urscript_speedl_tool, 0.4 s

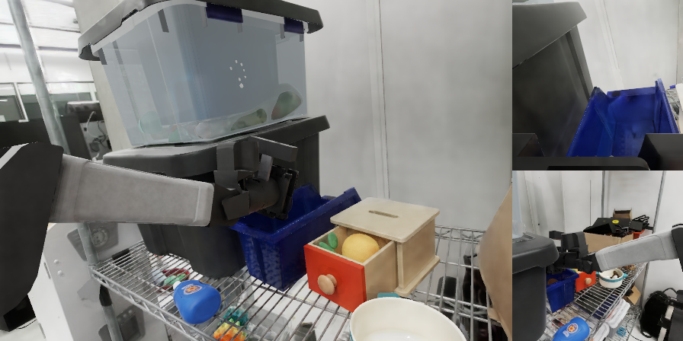R 27 212 585, 49 19 85, 80 29 -53, 34. Camera 345, -3 21 98, 99 15 0

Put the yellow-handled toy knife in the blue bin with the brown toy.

speedl(in_tool([0.068, -0.006, -0.046, -0.03, -0.11, 0.24]), a=5)
rq_move(136)
